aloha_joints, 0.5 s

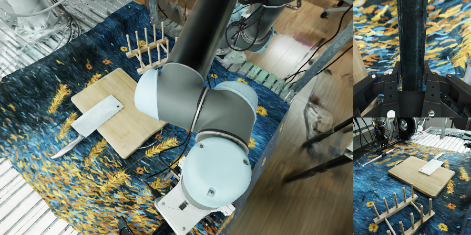R joints 16 -56 69 -102 -89 25, 655 305 42, 0 1 -100, -14 -99 -1, 40. Camera 737 296 655, -41 -28 -87, -61 79 3
[0.281, -0.985, 1.212, -1.782, -1.558, 0.443, 0.46]

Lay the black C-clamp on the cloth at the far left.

[0.278, -0.971, 1.259, -1.842, -1.559, 0.442, 0.00]
